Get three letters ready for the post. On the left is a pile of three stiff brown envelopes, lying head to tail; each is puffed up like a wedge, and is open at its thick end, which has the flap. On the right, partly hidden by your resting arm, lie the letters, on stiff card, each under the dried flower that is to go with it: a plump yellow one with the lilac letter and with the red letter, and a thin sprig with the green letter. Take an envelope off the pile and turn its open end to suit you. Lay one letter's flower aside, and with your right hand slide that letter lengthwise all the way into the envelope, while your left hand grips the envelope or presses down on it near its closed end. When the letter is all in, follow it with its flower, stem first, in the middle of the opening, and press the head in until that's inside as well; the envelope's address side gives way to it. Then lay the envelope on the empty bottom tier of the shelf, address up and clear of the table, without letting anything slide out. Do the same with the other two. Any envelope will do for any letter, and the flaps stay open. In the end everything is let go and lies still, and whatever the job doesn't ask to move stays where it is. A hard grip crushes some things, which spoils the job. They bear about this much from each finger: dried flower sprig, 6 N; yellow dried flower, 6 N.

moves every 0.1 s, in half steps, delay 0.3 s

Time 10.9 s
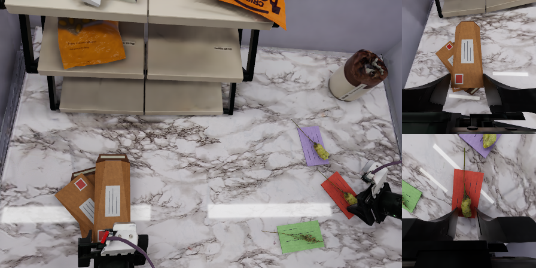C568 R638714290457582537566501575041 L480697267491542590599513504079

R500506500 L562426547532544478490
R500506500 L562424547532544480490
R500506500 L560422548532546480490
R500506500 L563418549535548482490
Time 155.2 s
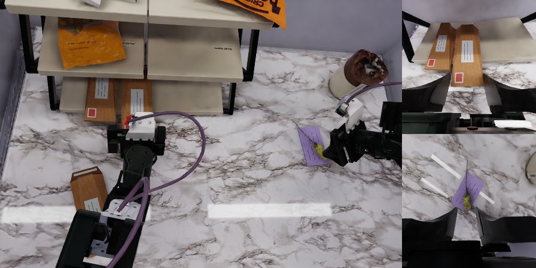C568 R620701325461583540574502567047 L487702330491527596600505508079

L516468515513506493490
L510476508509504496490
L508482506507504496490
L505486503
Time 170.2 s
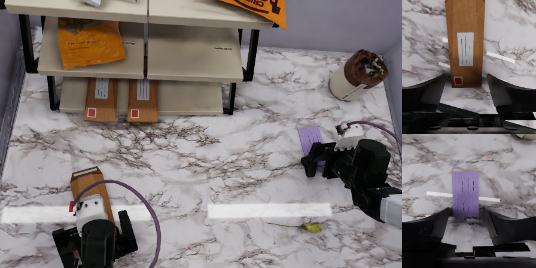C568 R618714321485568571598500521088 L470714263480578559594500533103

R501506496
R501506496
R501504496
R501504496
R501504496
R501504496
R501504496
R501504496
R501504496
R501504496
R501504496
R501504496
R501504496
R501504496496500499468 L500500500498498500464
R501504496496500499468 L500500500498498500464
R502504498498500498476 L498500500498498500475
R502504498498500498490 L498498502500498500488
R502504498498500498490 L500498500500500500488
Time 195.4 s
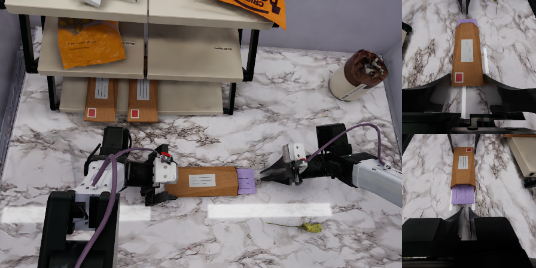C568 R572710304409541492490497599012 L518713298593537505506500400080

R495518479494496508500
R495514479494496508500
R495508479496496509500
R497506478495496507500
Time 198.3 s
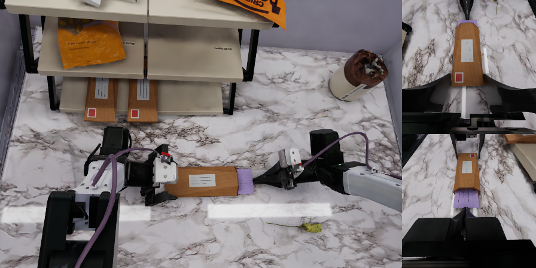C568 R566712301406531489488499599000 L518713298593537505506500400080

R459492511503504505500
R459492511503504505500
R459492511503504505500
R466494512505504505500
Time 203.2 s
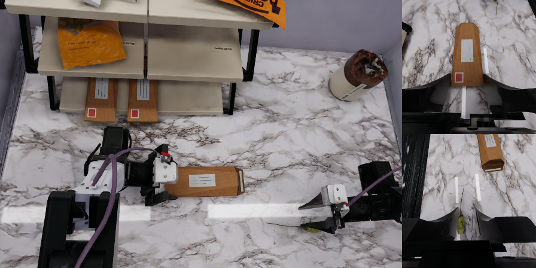C568 R595703275415552494496506600043 L518713298593537505506500400080

R521472491513504503500
R520472496513504503505
R518474498511506504505
R518474500511508504500
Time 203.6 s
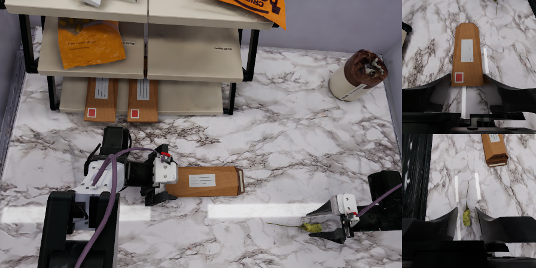C568 R599703271415553496498505600044 L518713298593537505506500400080

R518474500512508506500
R518474500512508506500
R513474503513506505500
R508476506512504506500
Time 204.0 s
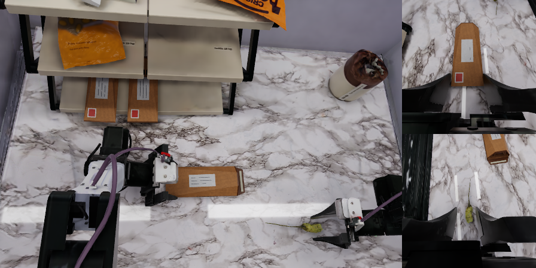C568 R601703269416554497500505600048 L518713298593537505506500400080

R504476507511502504500
R505476511511504504500
R505476511511504504500
R505476511512504506500
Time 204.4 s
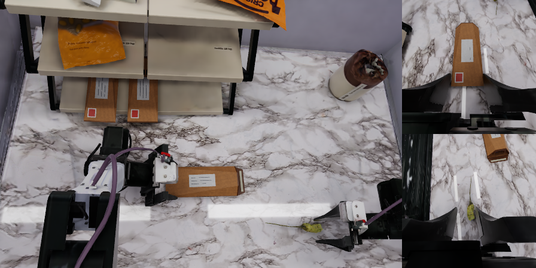C568 R603702268416553498501505600048 L518713298593537505506500400080

R503476512512504506500
R500482508507502505500
R495486507505502505500
R495490507503502505500
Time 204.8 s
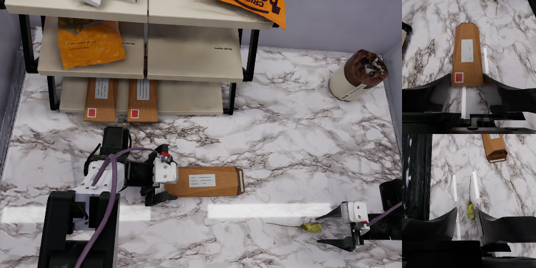C568 R604701269416554501502502600048 L518713298593537505506500400080

R495492507
R497494507
R497496507
R499498504
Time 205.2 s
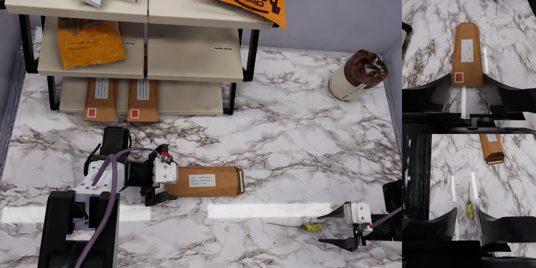C568 R603700269415553502502500600048 L518713298593537505506500400080

R501500504
R501500504
R501500504
R501500504
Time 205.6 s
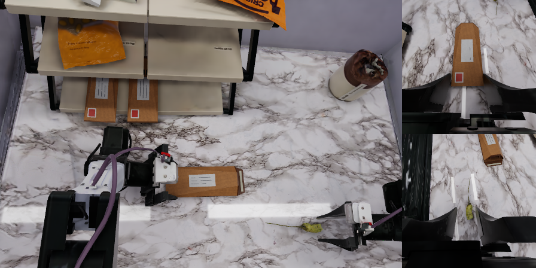C568 R603699269414552502503500600048 L518713298593537505506500400080

hold
hold
hold
hold
R510514508502500500494
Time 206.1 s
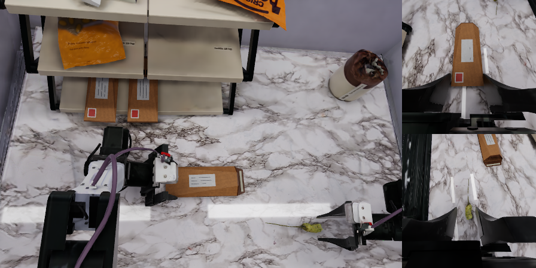C568 R603699270414552503503499600048 L518713298593537505506500400080

R518528514506500499494
R518544516504500499493
R515550511
R507542505
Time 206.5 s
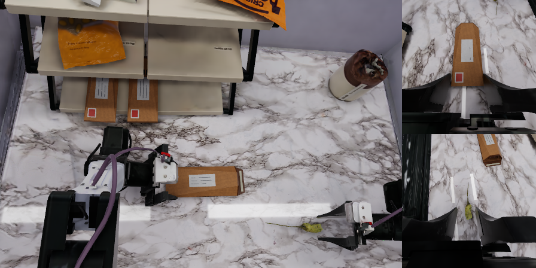C568 R604700270415552504504499600043 L518713298593537505506500400080

R503538497
R500538492
R499540488
R501536485
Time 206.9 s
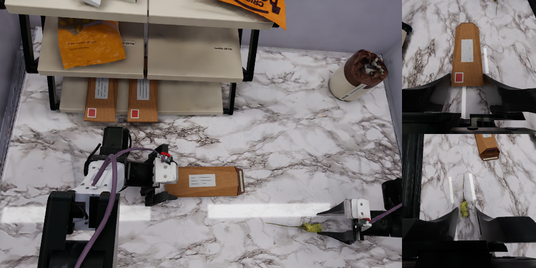C568 R606705273415552506504496600041 L518713298593537505506500400080

R500532484496498499500
R498532480494498499500
R497534476492498500500
R497536476490498500500
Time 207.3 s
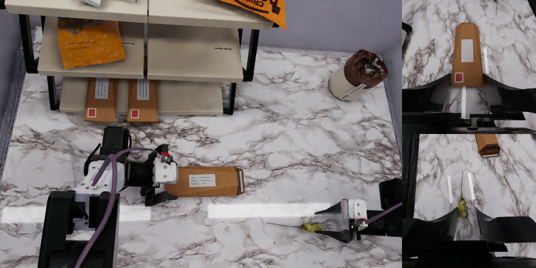C568 R606708274415552506504496600041 L518713298593537505506500400080

R497530476490498500500
R497524478492498500500
R499518478492498500500
R497518478492498500500
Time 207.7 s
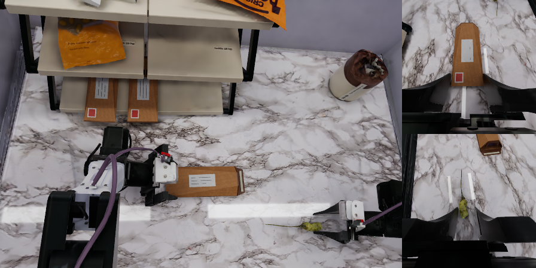C568 R606710273415552506504496600041 L518713298593537505506500400080

R497516478492498500500
R497516478492498500500
R498514480494498499500
R499510488
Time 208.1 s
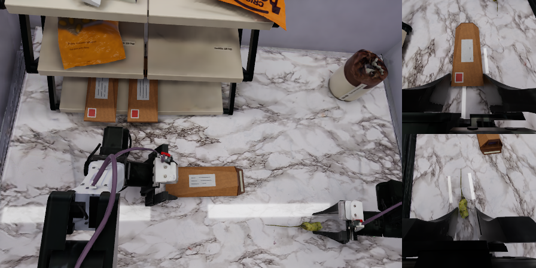C568 R606711273415552506504496600041 L518713298593537505506500400080

R501506494
R502504500
hold
hold
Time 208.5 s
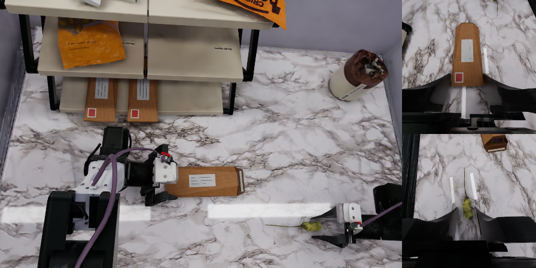C568 R605712271414551504504500600041 L518713298593537505506500400080

hold
hold
R502502500500500498477
R502502500500500498477
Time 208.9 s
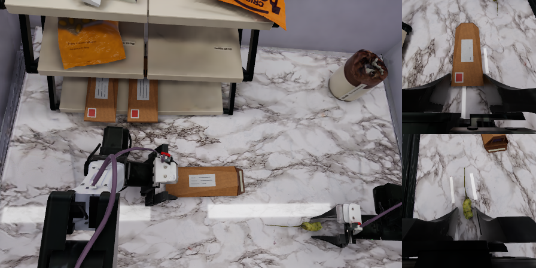C568 R605712271414551504504499600041 L518713298593537505506500400080

R502500500498500500483
hold
hold
hold
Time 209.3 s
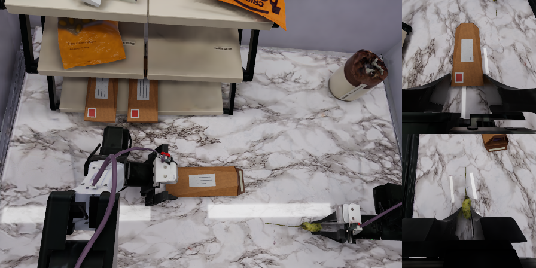C568 R605712271415552504504499600019 L518713298593537505506500400080

hold
hold
R497474495495500505500
R496452491492500510500
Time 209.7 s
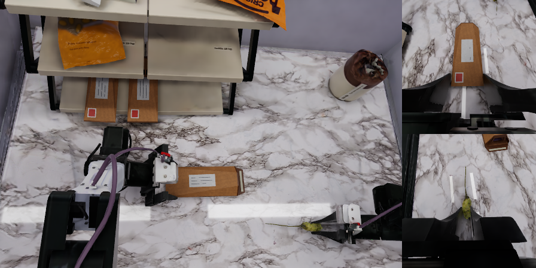C568 R605713271414552503503499600019 L518713298593537505506500400080

R493442516494498510500
R490440545502498510500
R480454572506494507500
R469470581501492506500
R463484570495490507500
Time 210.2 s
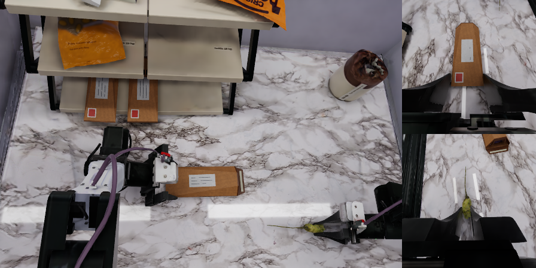C568 R606708272414551501503503600019 L518713298593537505506500400080

R462486574495490507500
R462484578497490507500
R461484583497490507500
R466484559497494507500
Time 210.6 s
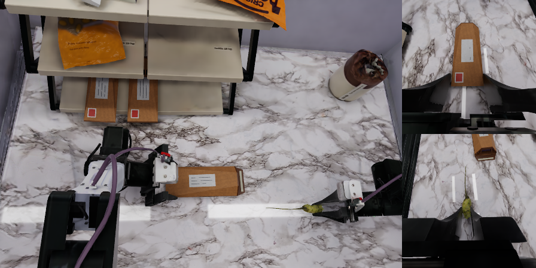C568 R603707286414551496496502600019 L518713298593537505506500400080

R471488545499496504500
R473488537499496504500
R475488543503496503500
R477492542503496503500
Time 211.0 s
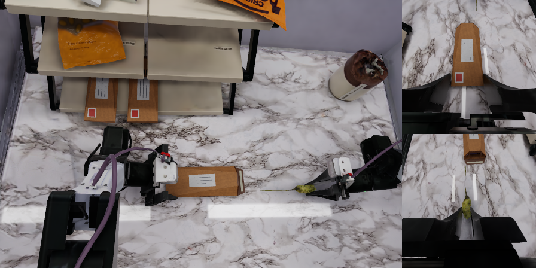C568 R600707296415551492492502600019 L518713298593537505506500400080

R478492532
R481490525501498504500
R481496517502498502500
R482500510
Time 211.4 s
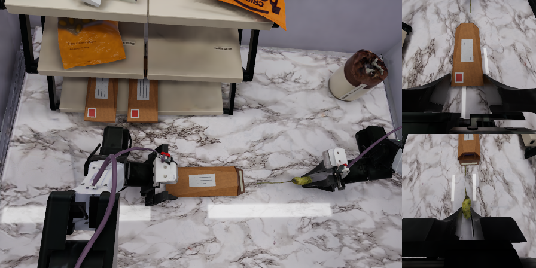C568 R599707301415552491490500599019 L518713298593537505506500400080

R483506506
R485510507504498499500
R486512509
R487508507
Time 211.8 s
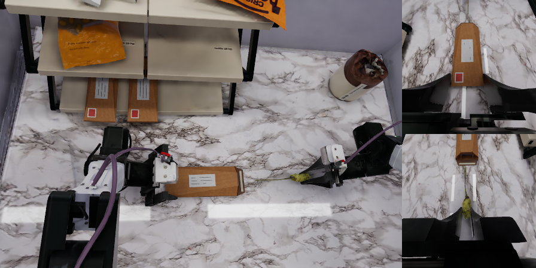C568 R598708302415552490489501599019 L518713298593537505506500400080

R487506505
R488502503
R488502503
R490502500
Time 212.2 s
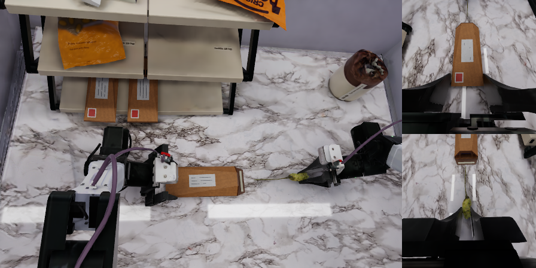C568 R598709303415552491489500599019 L518713298593537505506500400080

R490502500
R492502500
R494500499
hold
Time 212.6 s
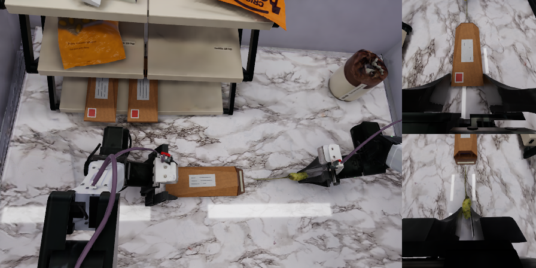C568 R597709304415552491489499599019 L518713298593537505506500400080

hold
hold
hold
hold
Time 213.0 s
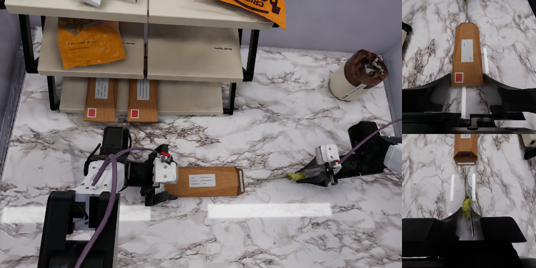C568 R596710304415552491488499599019 L518713298593537505506500400080

R492502502502502500500
R484506504502504500500
R476506501503506497500
R472502504505506497500
R473494508508506498500
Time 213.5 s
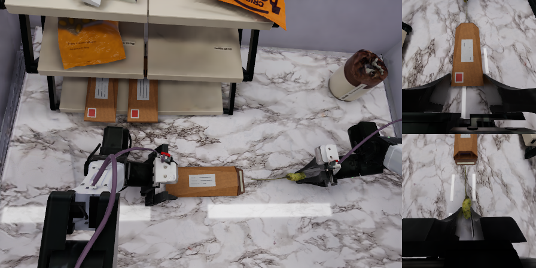C568 R596711303415552490489500599019 L518713298593537505506500400080

R473492508508504498500
R476492510508504498500
R474492510506502499500
R474492510506502499500
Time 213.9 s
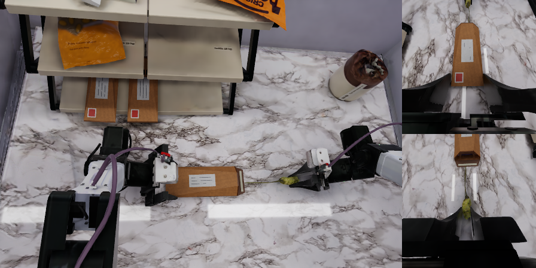C568 R591713301416553491491501600019 L518713298593537505506500400080

R474492510506502499500
R472492511506502501500
R469490509507502503500
R463490510505502505500
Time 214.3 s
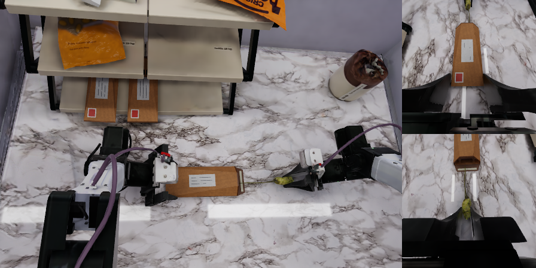C568 R587713301415553492491501600019 L518713298593537505506500400080

R461488509506502507500
R455490510504502507500
R451490511503504505500
R443490511503504503500
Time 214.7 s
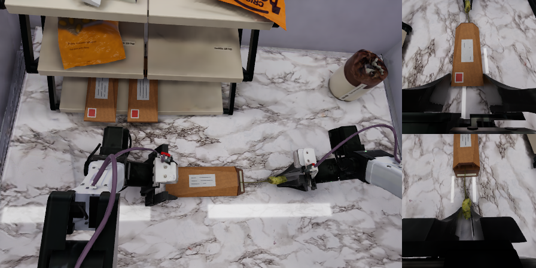C568 R582713301415551492491501600019 L518713298593537505506500400080

R437492510
R437492510
R443492511506504501500
R462494513506504501500
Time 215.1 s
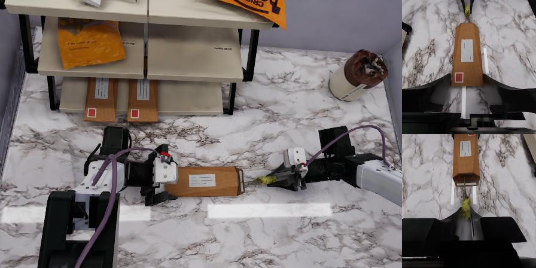C568 R573713301414549491491501600019 L518713298593537505506500400080

R468494511506504501500
R463494506507500503500
R459496501507498503500
R463496498507498503500
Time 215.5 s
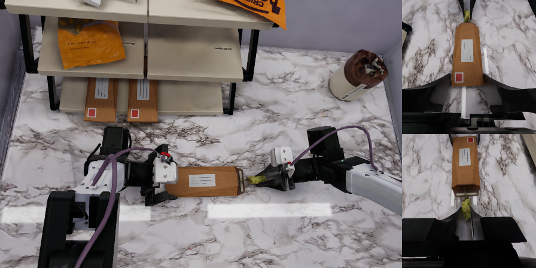C568 R568713301414550493493502600019 L518713298593537505506500400080

R461496492505496503500
R465496491505496503500
R477498499
R482498504
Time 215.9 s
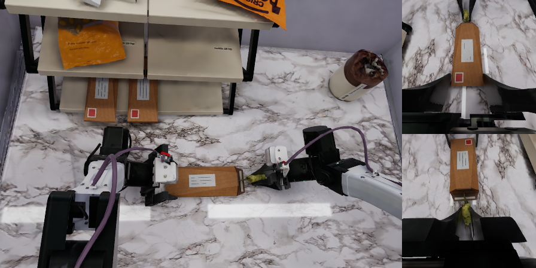C568 R564713300414550493492500600019 L518713298593537505506500400080

R484500504504500501500
R487500505
R491500506
R496498509
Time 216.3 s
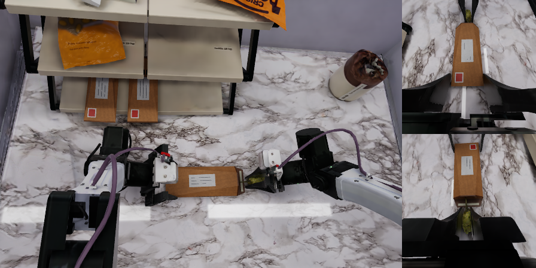C568 R561713299414550492491501600018 L518713298593537505506500400080

R496500511
R496500511
R496500511
R498500509
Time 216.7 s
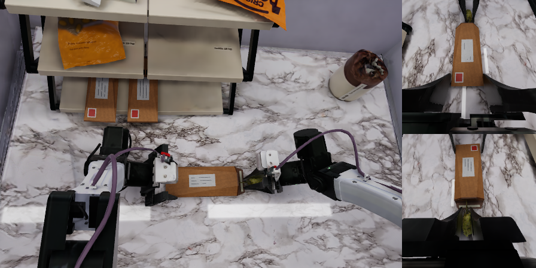C568 R560713299414550492491501600018 L518713298593537505506500400080

R497500507
R499500504
hold
hold
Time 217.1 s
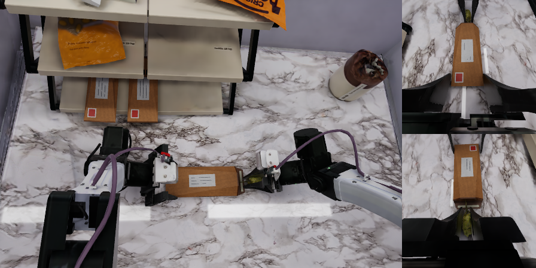C568 R560713299414550493491499600018 L518713298593537505506500400080

hold
R498500502500500500526
R498498502500500502526
R500498500500500500520
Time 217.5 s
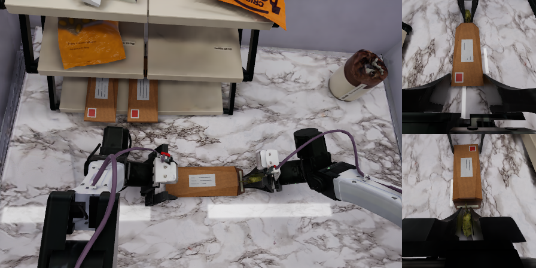C568 R560713300413550493491499600018 L518713298593537505506500400080

R502500498
hold
hold
hold
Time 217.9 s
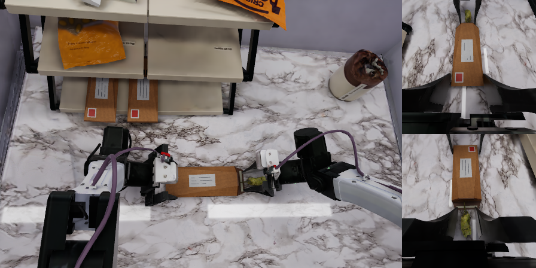C568 R560713300413549494491498600043 L518713298593537505506500400080

R517492492497496505500
R534484486496492509500
R549474489495492515500
R554466494499492521500
R547462498502494520500
R533468501505494521489
R519472504506496519489
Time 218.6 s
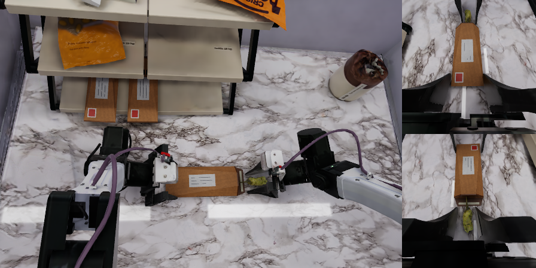C568 R565713299412547491490501600044 L518713298593537505506500400080

R513476505506496519491
R512482506506498517500
R509490502505498513493
R504498499503498512493
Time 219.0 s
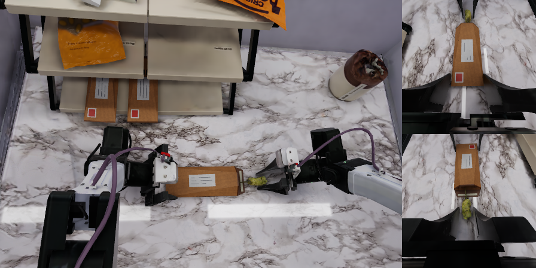C568 R569711300410543491490500600034 L518713298593537505506500400080

R499506494502496510495
R496508493500496510500
R498502492502496510500
R499496494502496510500
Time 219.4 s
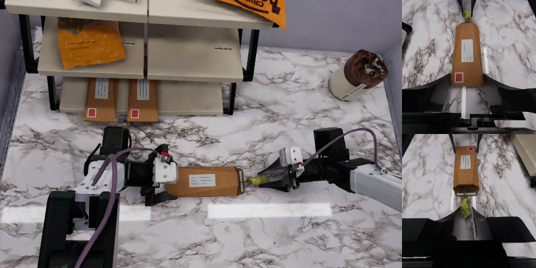C568 R570712301409541492491500600027 L518713298593537505506500400080

R501494494502498508500
R503494493502498508500
R503494493502498508500
R502496491502498508500
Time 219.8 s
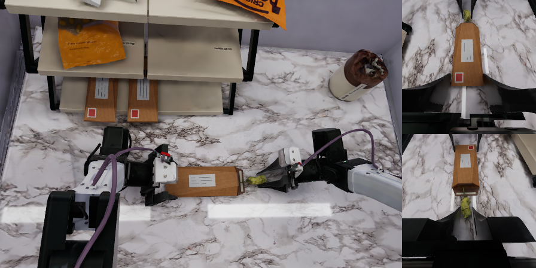C568 R570713301409540492491500600027 L518713298593537505506500400080

R501494494502498508500
R499494496
R500496500
R500496502
R502496502
